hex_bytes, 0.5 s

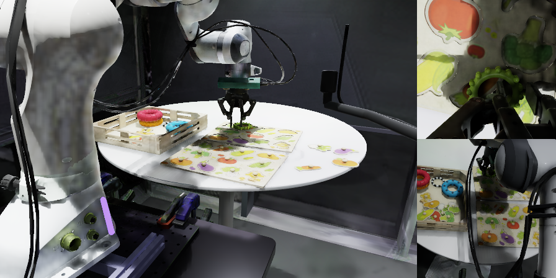R 98 349 1158, -1 100 -1, -99 -1 13, 31. Camera 371, 0 33 94, 100 0 0

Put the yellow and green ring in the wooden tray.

8047FA801800800800A3E
